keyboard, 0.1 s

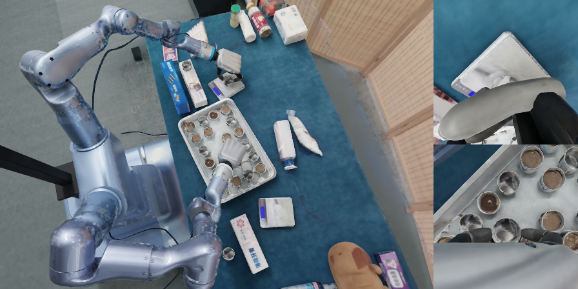R 26 992 276, -32 94 10, 31 1 95, 39, tips -11 98 114, -26 133 141, -31 77 83, -45 60 77, -63 68 61. L 47 1021 622, -5 94 -34, 99 0 -14, 38, tips 13 93 120, 28 128 139, 32 74 89, 50 64 80, 65 80 68. Camera 1062, 0 95 31, 100 0 0

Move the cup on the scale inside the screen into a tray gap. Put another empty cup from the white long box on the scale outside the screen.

R> a2 f2 w2 x17 L> f1 x17
